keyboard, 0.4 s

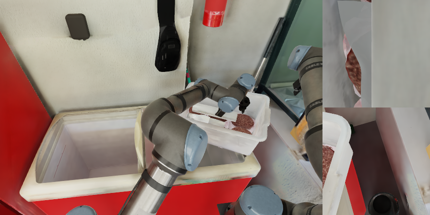R 628 483 623, 6 95 30, 98 0 -18, 88. L 341 725 801, -13 91 40, -36 34 -87, 88. Camera 856, 0 67 75, 100 0 0

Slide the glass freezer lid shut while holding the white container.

L> a36 r39 s9 k3 q3 l1
